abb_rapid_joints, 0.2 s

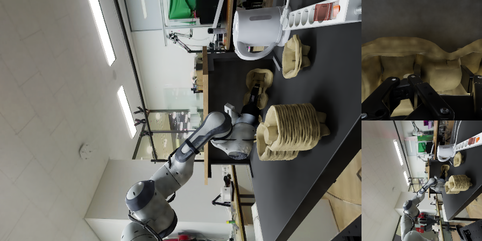R joints 32 61 -32 -92 -150 150 4, 794 -4 57, 91 -24 -33, -22 -97 9, 56. Camera -30 -588 298, 73 68 11, 7 9 -99
MoveAbsJ [31.8,60.7,-31.7,-92.5,-150.2,150.2,4.3], vmax, fine, tool0;
g_MoveTo 56.2;

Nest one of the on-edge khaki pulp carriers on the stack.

MoveAbsJ [40.4,49.6,-35.0,-111.4,-148.8,145.2,5.3], vmax, fine, tool0;
g_MoveTo 16.4;
